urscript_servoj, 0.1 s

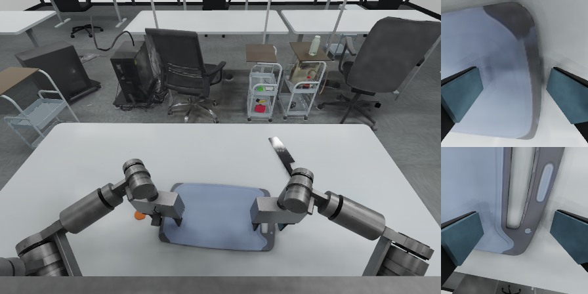R joints 133 -91 26 80 41 -93 -118, 366 -158 30, 0 14 -99, 5 -99 -14, 82. L joints -113 -92 145 -88 -24 97 135, 391 185 24, -3 -13 -99, 22 97 -13, 78. Torso joints 18. Base. Camera 71 0 729, 69 0 -73, 0 -100 0
servoj([2.3241, -1.5893, 0.4528, 1.3891, 0.7239, -1.6226, -2.0657]) # right
rq_move(0) # right
servoj([-1.9796, -1.6036, 2.5227, -1.5322, -0.4122, 1.6973, 2.3586]) # left
rq_move(13) # left
set_torso([0.018])
set_base([0.000, 0.000, 0.0000])

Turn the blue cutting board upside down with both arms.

servoj([2.3148, -1.5893, 0.4455, 1.3721, 0.7166, -1.6014, -2.0728]) # right
servoj([-1.9772, -1.6036, 2.5227, -1.5230, -0.4096, 1.6880, 2.3618]) # left
rq_move(11) # left
set_base([0.000, 0.000, -0.0004])
